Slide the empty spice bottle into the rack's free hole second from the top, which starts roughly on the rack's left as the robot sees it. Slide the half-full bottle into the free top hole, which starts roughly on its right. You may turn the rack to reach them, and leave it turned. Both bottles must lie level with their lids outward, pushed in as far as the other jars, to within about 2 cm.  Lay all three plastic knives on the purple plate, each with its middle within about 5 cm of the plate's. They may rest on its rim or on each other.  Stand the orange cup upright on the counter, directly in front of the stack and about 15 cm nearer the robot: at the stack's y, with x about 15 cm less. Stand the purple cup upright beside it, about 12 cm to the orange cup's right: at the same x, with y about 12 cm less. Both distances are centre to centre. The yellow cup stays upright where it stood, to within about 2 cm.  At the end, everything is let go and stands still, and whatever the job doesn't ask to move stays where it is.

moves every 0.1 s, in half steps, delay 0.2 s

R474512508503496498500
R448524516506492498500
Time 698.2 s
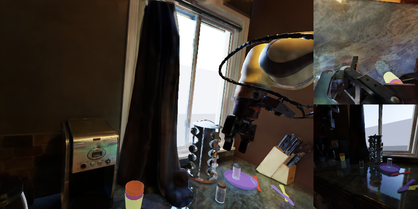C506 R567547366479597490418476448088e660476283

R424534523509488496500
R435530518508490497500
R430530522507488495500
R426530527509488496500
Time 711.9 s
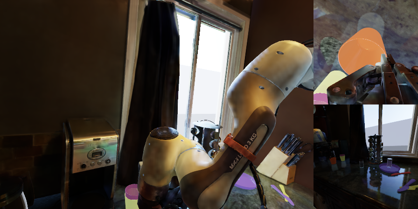C506 R500613358489597520450512414003e599479332

hold
R503500501502500499527
R503500501502500499527
R503500501502500499525
R503500501500500500516
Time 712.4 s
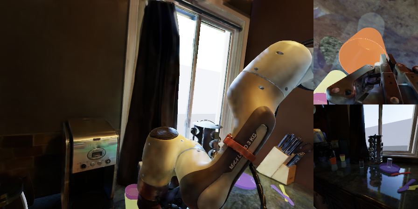C506 R500613358489597520450512414014e598479332

R503500501499502498507
hold
hold
hold
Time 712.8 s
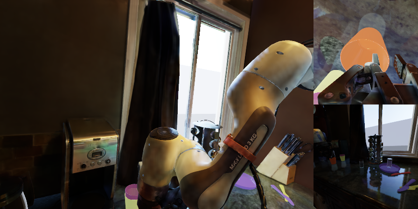C506 R500613359489597520450512414031e598479332

hold
hold
hold
hold
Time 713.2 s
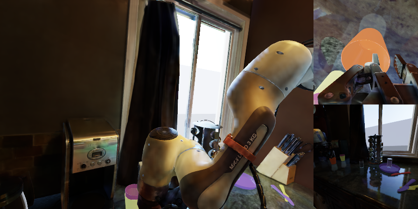C506 R500613359490597521450513414031e598479332

R500460500
R498420501
R487412526500496500510
R476418550503494501510
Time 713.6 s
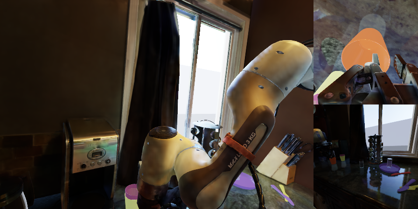C506 R499611359490598520448512415031e599478331

R474440569503494501507
R468462578
R465474583
R459482582
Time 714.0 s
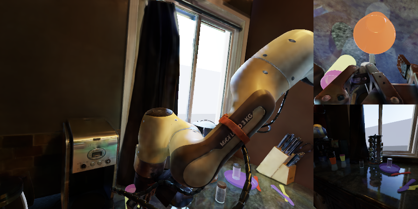C506 R495599367489597521448513416041e601477331

R453486583
R452488582
R455488575
R462492561
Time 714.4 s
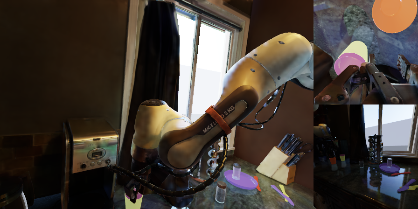C506 R490596378490597521448513416041e599479335

R468508549
R474520537
R480526531
R485526527
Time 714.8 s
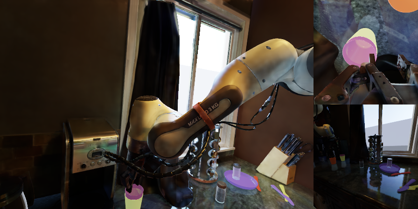C506 R485595386489597521448513416041e596483338

R487522526
R489518527
R491516526
R491516526
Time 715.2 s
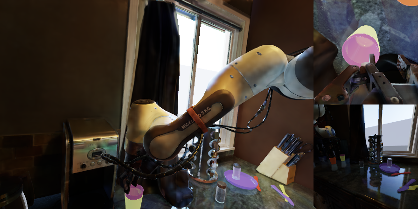C506 R484598388490597520448512416041e593485341

R491516523
R494512519502494499500
R494508516503494501500
R497506514503494501500
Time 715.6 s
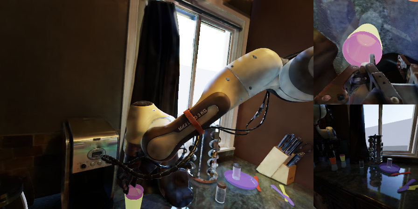C506 R483600390490598520448512416041e592487342

R499504513503494501500
R499502513503494501500
R499502513503494501500
R499502513
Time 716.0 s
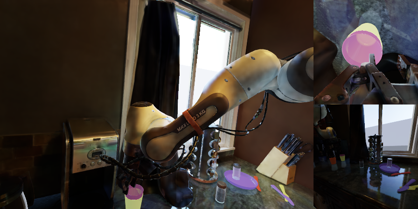C506 R482600390490598520448512415041e591487342

R498504511
R497502507
R497502502
hold
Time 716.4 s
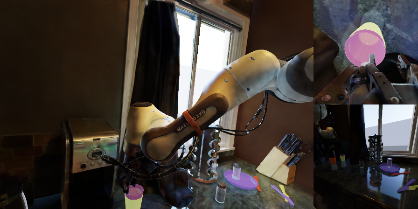C506 R483600391490597520450513414041e591487342

hold
hold
hold
hold
